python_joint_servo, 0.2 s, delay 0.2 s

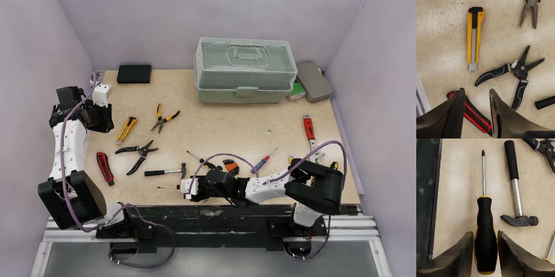R joints 72 94 33 35 -6 -28, 136 80 63, 18 86 -47, 94 -1 35, 27. L joints 20 81 68 -41 22 28, 338 377 185, 62 -17 -77, -26 -96 0, 30. Camera -161 15 972, 48 -1 -88, -1 -100 0
right.servo_j([1.261, 1.647, 0.571, 0.606, -0.103, -0.486])
right.gripper.move(0.027)
left.servo_j([0.351, 1.409, 1.192, -0.723, 0.381, 0.480])
left.gripper.move(0.030)

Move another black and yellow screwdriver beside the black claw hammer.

right.servo_j([1.260, 1.797, 0.507, 0.821, -0.107, -0.484])
right.gripper.move(0.041)
